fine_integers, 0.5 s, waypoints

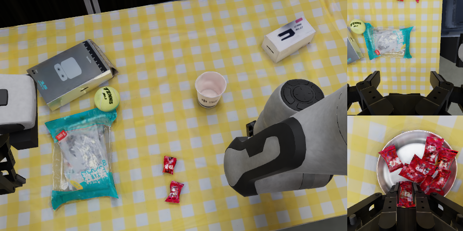R 348 -209 28, 0 1 -100, -96 -29 0, 20. L 332 252 321, 2 -2 -100, -100 -1 -2, 85. Camera 114 35 880, 40 -6 -91, -16 -99 0
34787,-20933,2843,-25190,18675,13,2047,33163,25234,32119,22265,-22135,365,8497

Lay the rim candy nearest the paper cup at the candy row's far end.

35069,-20255,7919,-25218,18671,14,0,33159,25234,32116,22264,-22135,363,8500
